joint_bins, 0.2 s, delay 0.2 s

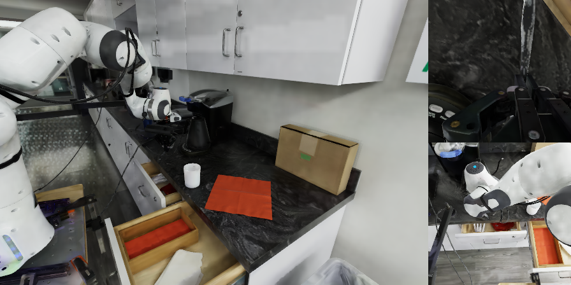R joints 22 49 18 -94 -20 149 4, 546 454 40, 7 13 -99, -72 69 4, 7. Camera 194 -592 511, 50 78 -37, 85 -53 2

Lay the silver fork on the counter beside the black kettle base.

128 129 127 128 127 130 129 0
